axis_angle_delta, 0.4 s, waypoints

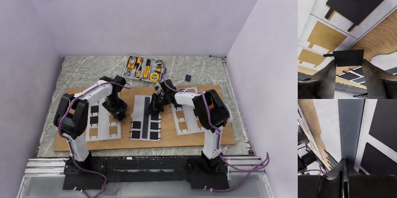R 292 -7 32, 3 74 -67, -2 -67 -74, 0. L 263 144 53, -6 1 -100, 68 -73 -5, 44. Camera -164 10 964, 50 -2 -86, -1 -100 2

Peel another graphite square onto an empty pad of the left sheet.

right position: 0.1 -0.5 -0.7; rotation: -0.97 -0.02 -0.25 2.1
left position: 0.2 2.8 1.4; rotation: -0.02 -0.13 0.99 22.8; gripper: 3.3
